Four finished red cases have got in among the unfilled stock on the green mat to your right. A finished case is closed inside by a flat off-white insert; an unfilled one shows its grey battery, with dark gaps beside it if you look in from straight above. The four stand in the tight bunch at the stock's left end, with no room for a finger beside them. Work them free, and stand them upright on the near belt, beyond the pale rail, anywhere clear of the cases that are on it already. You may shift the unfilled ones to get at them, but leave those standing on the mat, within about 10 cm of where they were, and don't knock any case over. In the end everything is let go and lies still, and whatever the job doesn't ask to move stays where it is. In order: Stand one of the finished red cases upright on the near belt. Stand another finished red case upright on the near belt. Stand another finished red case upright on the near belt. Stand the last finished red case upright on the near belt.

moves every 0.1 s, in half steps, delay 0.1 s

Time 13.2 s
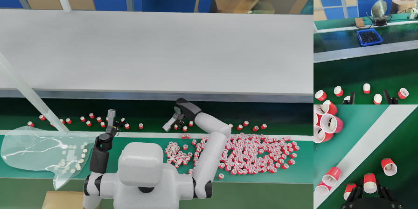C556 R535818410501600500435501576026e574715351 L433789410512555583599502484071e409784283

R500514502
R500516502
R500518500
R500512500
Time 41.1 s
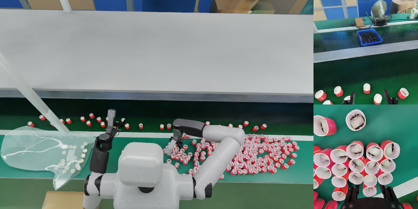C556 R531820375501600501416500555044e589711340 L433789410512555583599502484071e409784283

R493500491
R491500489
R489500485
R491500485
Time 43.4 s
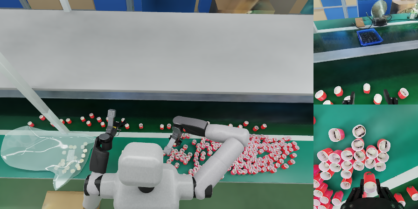C556 R528807372501600501416501555026e592705337 L433789410512555583599502484071e409784283

R502500526
R504502552
R505502567
R503504564
R503504564
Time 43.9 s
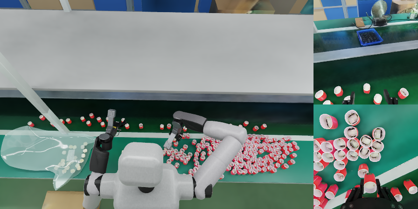C556 R529807381501600500416501555026e588705340 L433789410512555583599502484071e409784283

R503506564e466492526
R503506564e462492527
R505504569
R503504566
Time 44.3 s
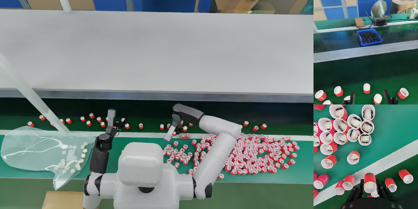C556 R530808394501600500416501555026e582705346 L433789410512555583599502484071e409784283

R503504564
R503504564
R503506564
R501506564
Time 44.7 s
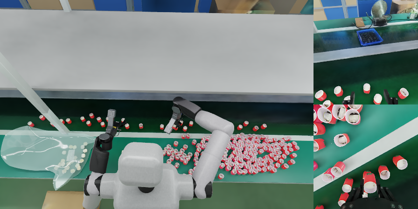C556 R531808407501600501416501554026e574708350 L433789410512555583599502484071e409784283

R501506564e448514524
R502520556e446520524
R505532546
R502534530
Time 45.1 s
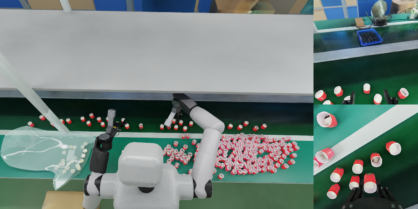C556 R531810420501600501416500555026e565712355 L433789410512555583599502484071e409784283

R501532518
R499530510
R502528506
R500522504
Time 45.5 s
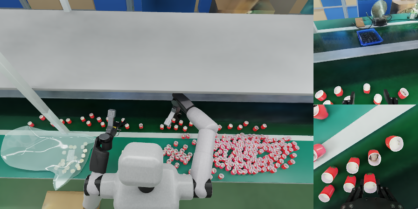C556 R531816423501600501416501555026e560717357 L433789410512555583599502484071e409784283

R500518504
R500514504
R500514502
R500516500
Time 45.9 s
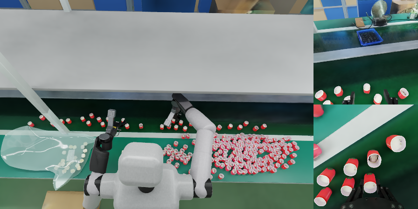C556 R531819424501600501416501555026e558720357 L433789410512555583599502484071e409784283

R500518500
R500512500
R500504500
hold
